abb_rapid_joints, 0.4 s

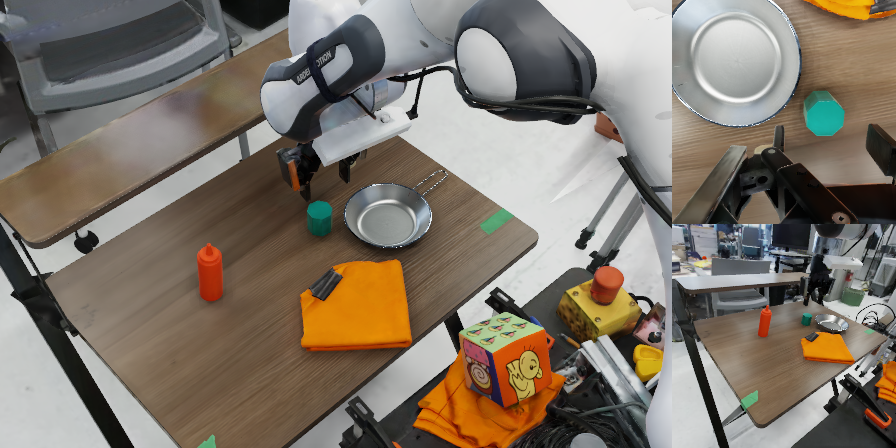R joints -1 40 -4 -101 3 142 0, 658 -55 92, 1 0 -100, 11 99 0, 66. Camera -71 518 1030, 52 -42 -74, -63 -77 0
MoveAbsJ [-1.4,40.4,-3.8,-101.1,2.7,141.8,-0.2], vmax, fine, tool0;
g_MoveTo 65.7;

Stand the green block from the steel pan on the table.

MoveAbsJ [-1.7,40.8,-3.4,-100.5,2.8,141.8,-0.1], vmax, fine, tool0;
g_MoveTo 65.9;
